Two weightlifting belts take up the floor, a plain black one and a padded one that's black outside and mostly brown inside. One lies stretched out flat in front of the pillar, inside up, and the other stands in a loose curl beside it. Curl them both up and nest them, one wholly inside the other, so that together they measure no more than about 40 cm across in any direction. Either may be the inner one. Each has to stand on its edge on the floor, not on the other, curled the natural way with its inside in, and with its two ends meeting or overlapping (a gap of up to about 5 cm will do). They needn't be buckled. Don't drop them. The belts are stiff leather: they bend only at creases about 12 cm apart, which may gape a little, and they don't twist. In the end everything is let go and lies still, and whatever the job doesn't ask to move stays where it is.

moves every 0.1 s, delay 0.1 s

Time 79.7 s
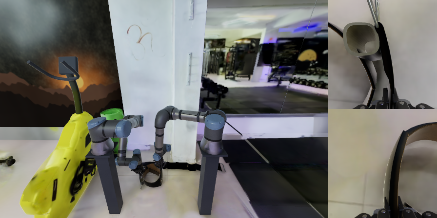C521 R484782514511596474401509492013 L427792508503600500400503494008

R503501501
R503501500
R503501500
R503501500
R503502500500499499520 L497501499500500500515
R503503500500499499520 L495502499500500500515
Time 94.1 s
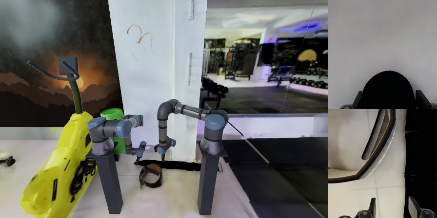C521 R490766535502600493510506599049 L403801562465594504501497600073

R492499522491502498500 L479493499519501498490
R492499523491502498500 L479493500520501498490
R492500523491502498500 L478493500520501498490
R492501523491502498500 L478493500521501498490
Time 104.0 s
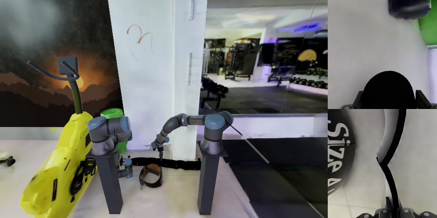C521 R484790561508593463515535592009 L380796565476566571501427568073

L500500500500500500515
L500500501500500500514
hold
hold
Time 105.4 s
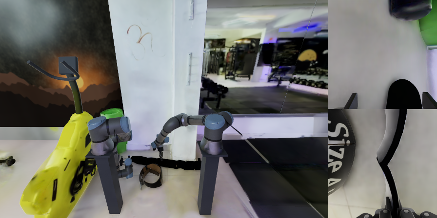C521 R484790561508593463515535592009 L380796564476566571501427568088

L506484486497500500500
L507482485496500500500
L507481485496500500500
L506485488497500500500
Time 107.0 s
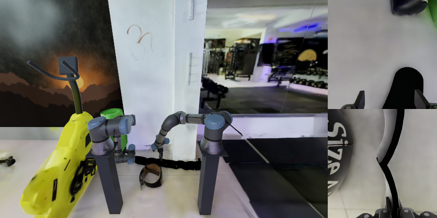C521 R484790559509596474516524596009 L388780560474589539505461592069

R499499495507500499492 L513486502478501503495
R499500494507500499492 L514490503477501503491
R499500494507500499492 L515492503477501503495
R499500495506500499492 L514495503479501502500
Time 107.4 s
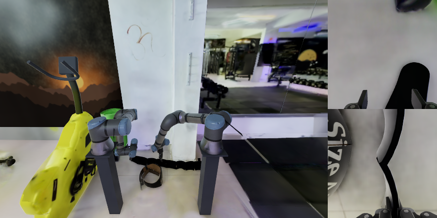C521 R484789558510598481517517597009 L392777561472594518507483598063

R499500495506500499492 L514497505479501502493
R499500495506499499492 L514498505481501502495
R499500495506499499492 L513500505482501502500
R499500495505499499492 L512500504483500502500
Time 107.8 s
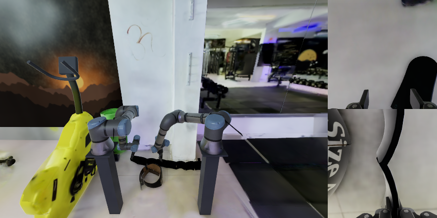C521 R484789557511598485517513598009 L395777562471595504508498600058

R499500496504500499492 L511500504485500502500
R499500497 L510500504486500502500
R499500498 L510500504487501501500
L509500504488501501500
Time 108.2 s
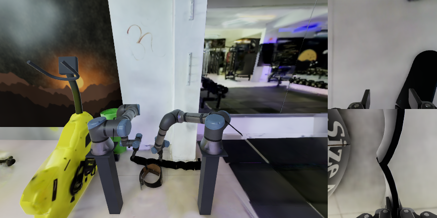C521 R484789557512599489517509598009 L397777563469595492508511599057

L508501504489501501500
L507500503490500501500
L506500503492500501500
L505500503493500501494
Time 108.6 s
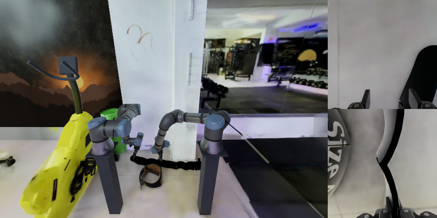C521 R484789557512599489517509598009 L399778563469593484508520598057

L505500503494500501494
L505500503494500501494
L504500502495500501490
L504500501495500501500
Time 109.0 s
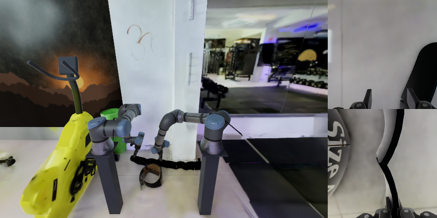C521 R484789557512599489517509598009 L401777564468592479508525596051

L504501501495500501500
L504501500495500501500
L504502500495500500500
L503502499494500500500
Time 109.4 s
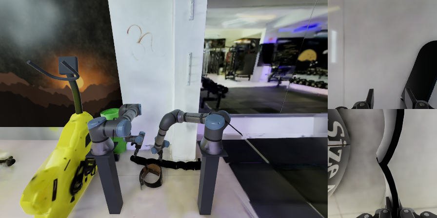C521 R484789557512599489517509598009 L402777565467591475508529595047

L503503499494501500500
L503503499494501500500
L504502499495501501500
L504502499495500501500
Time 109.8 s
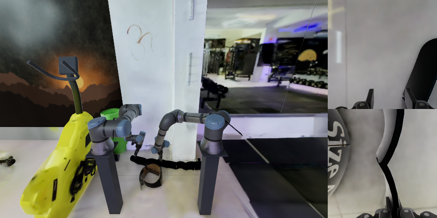C521 R484789557512599489517509598009 L402777565467590471509533594047

L503502499496500501500
L502502498
L501502498
L500502498
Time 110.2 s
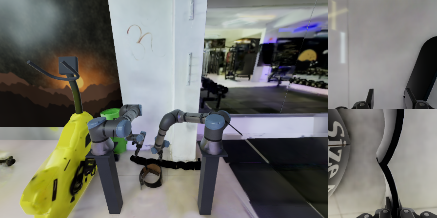C521 R484789557512599489517509598009 L403777565467589469508536593047

L500502498
L500502498
L500501498
hold
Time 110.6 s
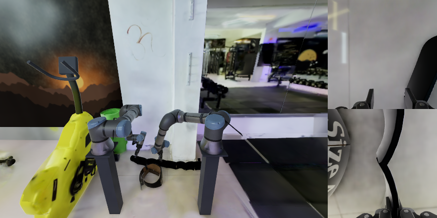C521 R484789557512599489517509598009 L403778565466589468508536593047

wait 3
L502501506500506500500
R500499499 L504502512499512500500
L505503515499516500500
L507503519499520500500
L508504521499522500500
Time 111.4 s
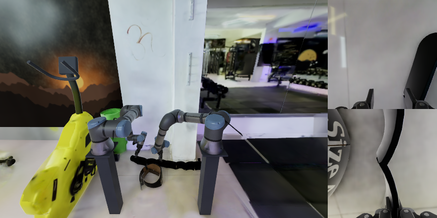C521 R484789557512599489517509598009 L404778567463588471517537591047

L508503520499521500500
L508504522498522500500
L508504522498522500500
L508504521498521500500
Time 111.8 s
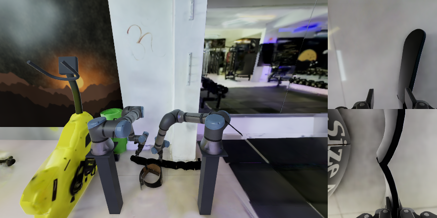C521 R484789557512599489517509598009 L406779572459588477533538586047

L505507518499519500500
L502510515499516500500
L500512512499513500500
L498513510499511500500
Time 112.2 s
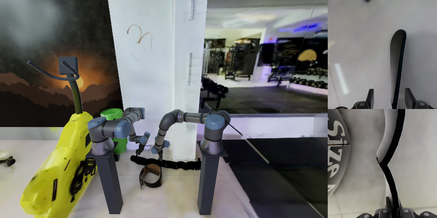C521 R484789557512599489517509598009 L407781576456588482546539580047

L498512508500509500500
L497511505500506500500
L497510503500504500500
L496510501
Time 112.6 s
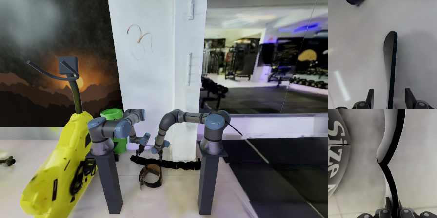C521 R484789557512599489517509598009 L406784577454588485552540576047

L496509501
L495509500
L495508501
L495507501
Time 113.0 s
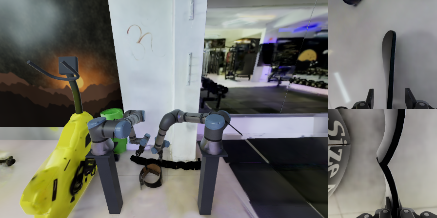C521 R484789557512599489517509598009 L406786577454588486552540575047

L496506501
L496505501
L496505500
L497504500
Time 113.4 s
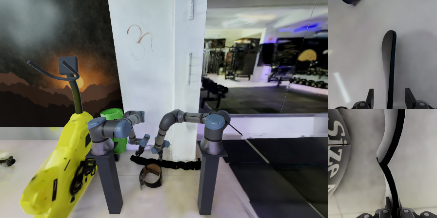C521 R484789557512599489517509598009 L405788577454588486552540575047

L497504501
L497504501
L497504501
L497504501
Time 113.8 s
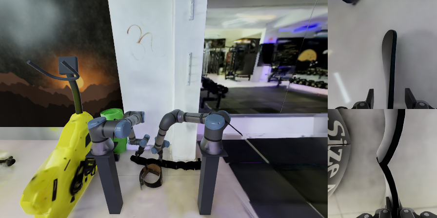C521 R484789557512599489517509598009 L404789576454588486552540575047

L497503501
L497503501
L497503501
L497503501
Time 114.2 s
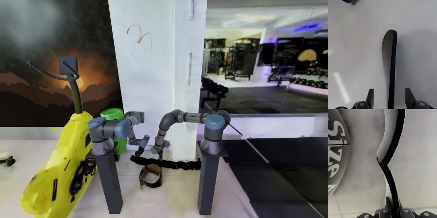C521 R484789557512599489517509598009 L404790576454588486552540575047

L497503501
L498502501500500500490
L498501501500500500490
L499500501500500500490
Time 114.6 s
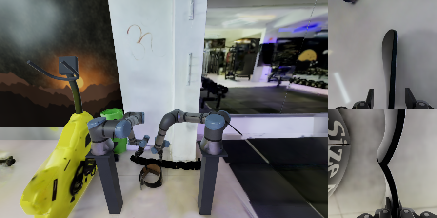C521 R484789557512599489517509598009 L404790576454588486552540575047

hold
L499499502500500500461
L499499501500500500464
L499500501500500500464
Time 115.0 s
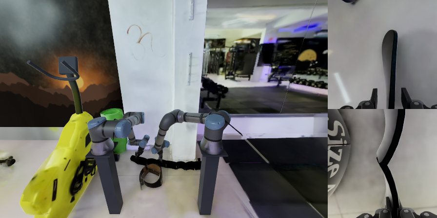C521 R484789557512599489517509598009 L403790576454588486552540575031

L500500500500500500464
L500500500500500500475
L500500500500500500490
L501500500500500500490
